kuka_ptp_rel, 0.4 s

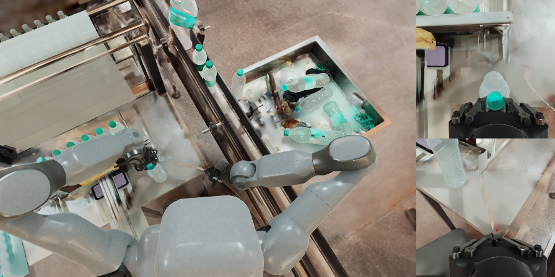R joints 51 41 -114 136 97 -18 22, 321 -39 90, 26 46 -85, 87 -49 0, 2. L joints 88 68 -45 -122 152 19 -40, 335 188 203, 0 0 -100, 44 -90 0, 30. Camera 66 -44 1214, 35 -2 -94, -8 -100 -1

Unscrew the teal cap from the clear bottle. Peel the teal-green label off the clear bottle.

R: PTP_REL {A1 -4.36, A2 4.94, A3 4.60, A4 -1.38, A5 8.68, A6 3.79, A7 9.06}
R: GRIP(0.0)
L: PTP_REL {A1 -0.03, A2 0.13, A3 0.07, A4 0.00, A5 -0.04, A6 0.07, A7 0.13}
L: GRIP(17.8)
